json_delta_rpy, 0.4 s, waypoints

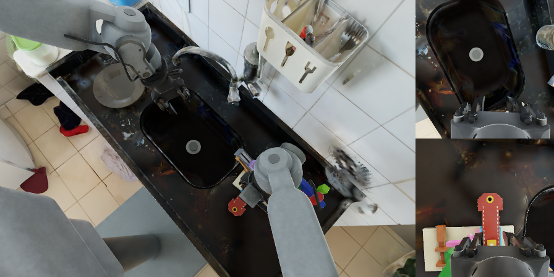R 464 -165 277, -3 1 -100, -9 100 2, 37. L 463 136 414, 14 -26 -96, 91 -35 23, 41. Camera 293 -157 1080, 23 25 -94, 73 -68 0

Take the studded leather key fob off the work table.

{"right": {"position": {"x": 4.3, "y": -1.3, "z": -4.0}, "rotation": {"roll": -0.4, "pitch": -1.0, "yaw": 1.0}, "grip": 0.42}, "left": {"position": {"x": -0.1, "y": -0.7, "z": 0.4}, "grip": 0.47}}
